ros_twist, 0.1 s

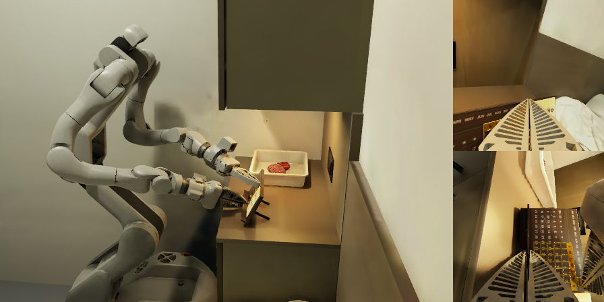R 449 -162 29, 84 37 -39, 42 1 91, 5. L 498 -203 126, 79 -55 -25, -50 -83 25, 0. Camera 554 -1766 822, -10 93 -34, 99 10 0

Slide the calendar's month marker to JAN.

right_twist: {linear: {x: -0.013, y: 0.005, z: -0.015}, angular: {x: 0.01, y: 0.05, z: 0.01}}
right_gripper: {position: 0.000}
left_twist: {linear: {x: -0.003, y: 0.081, z: 0.000}, angular: {x: 0.00, y: 0.00, z: 0.00}}
left_gripper: {position: 0.000}
